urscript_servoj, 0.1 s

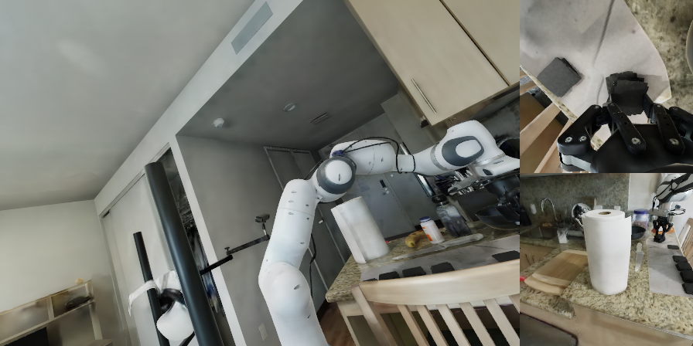R joints -13 37 -9 -75 6 111 70, 690 -242 48, -1 1 -100, 100 -7 -1, 43. Camera -203 -599 346, 41 89 22, 87 -31 -38
servoj([-0.2199, 0.6476, -0.1650, -1.3084, 0.1094, 1.9447, 1.2229])
rq_move(132)

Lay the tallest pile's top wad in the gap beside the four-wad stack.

servoj([-0.2122, 0.5096, -0.1511, -1.4885, 0.0833, 1.9910, 1.0814])
rq_move(162)
